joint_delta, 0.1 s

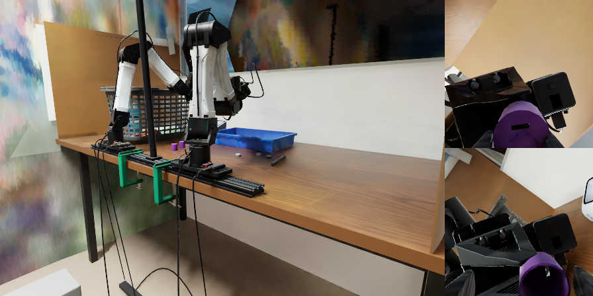R joints 16 93 25 78 -37 62, 344 -48 232, 60 79 12, 51 -26 -82, 54. L joints -16 102 57 25 70 -108, 353 -15 225, 5 -99 -13, 60 -8 79, 25. Camera -519 -792 242, 74 64 -20, 66 -75 0

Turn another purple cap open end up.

R509523505504516489499 L500500500500500500494
